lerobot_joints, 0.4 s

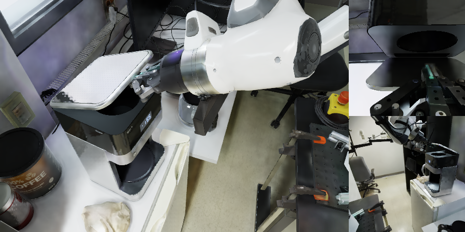R joints -40 4 57 -124 -90 154 104, 660 166 417, 82 -17 -54, 19 98 -1, 0. Camera 463 524 787, 18 -61 -77, -96 -29 0
{"j1.pos": -40.0, "j2.pos": 3.9, "j3.pos": 57.2, "j4.pos": -124.0, "j5.pos": -90.2, "j6.pos": 153.8, "j7.pos": 103.7, "grip.pos": 0}

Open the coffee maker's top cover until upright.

{"j1.pos": -38.5, "j2.pos": 10.8, "j3.pos": 56.9, "j4.pos": -115.5, "j5.pos": -109.7, "j6.pos": 147.1, "j7.pos": 115.1, "grip.pos": 0}
